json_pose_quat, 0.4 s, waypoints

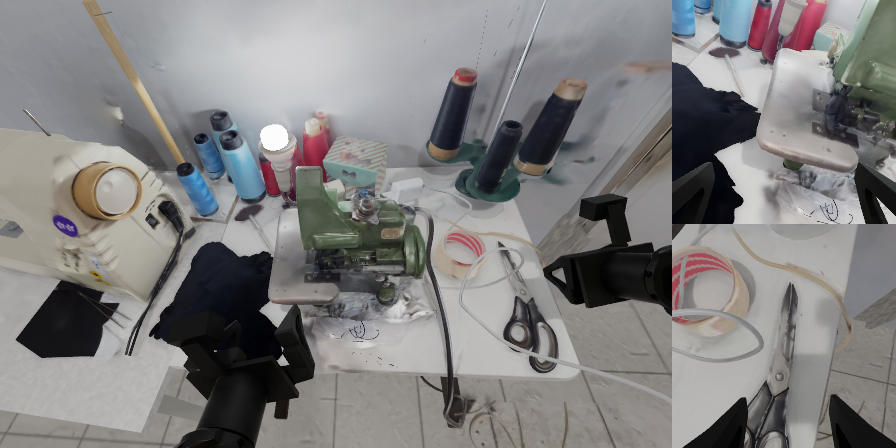R 517 -84 123, 55 12 -82, 22 -98 1, 49. L 407 364 175, 92 0 -38, 12 -95 29, 89. Camera 269 240 565, 61 7 -79, 4 -100 -6
{"right": {"position": [0.517, -0.084, 0.123], "rotation": [0.029, -0.949, -0.106, -0.294], "gripper": 0.049}, "left": {"position": [0.407, 0.364, 0.175], "rotation": [0.090, 0.820, 0.133, 0.549], "gripper": 0.089}}

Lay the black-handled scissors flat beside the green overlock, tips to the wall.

{"right": {"position": [0.517, -0.082, 0.123], "rotation": [0.027, -0.950, -0.106, -0.293], "gripper": 0.050}, "left": {"rotation": [0.090, 0.821, 0.133, 0.549]}}
